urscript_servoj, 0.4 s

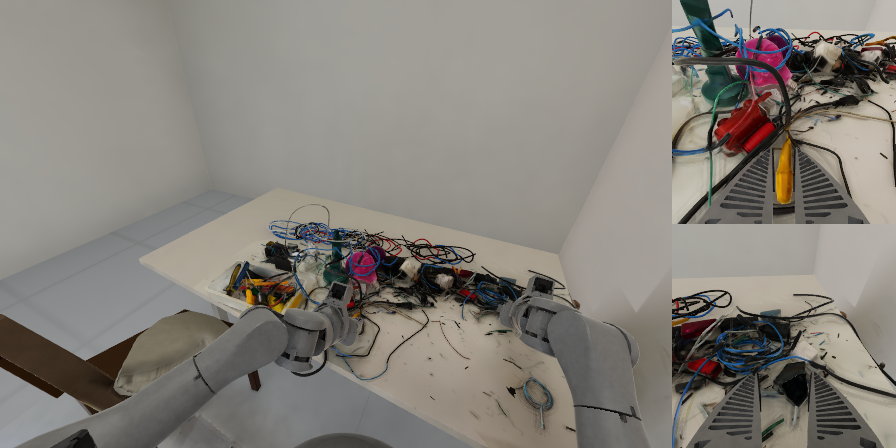R joints -75 -1 20 -121 26 -63 -32, 406 -474 34, 64 -42 -64, -55 -84 0, 66. L joints 56 31 44 -117 -59 48 41, 409 -23 17, 68 -32 -66, -42 -91 0, 25. Base. Camera -118 24 617, 87 0 -49, 0 -100 0
servoj([-1.3115, -0.0259, 0.3406, -2.1105, 0.4539, -1.1081, -0.5648]) # right
rq_move(114) # right
servoj([0.9700, 0.5406, 0.7657, -2.0389, -1.0331, 0.8341, 0.7091]) # left
rq_move(201) # left
set_base([0.000, 0.000, 0.0000])

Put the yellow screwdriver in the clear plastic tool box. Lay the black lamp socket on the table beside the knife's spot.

servoj([-1.3116, -0.0433, 0.3314, -2.0452, 0.4413, -1.0485, -0.5396]) # right
rq_move(200) # right
servoj([0.9700, 0.5413, 0.7655, -2.0390, -1.0346, 0.8341, 0.7110]) # left
rq_move(255) # left
set_base([0.000, 0.000, -0.0002])
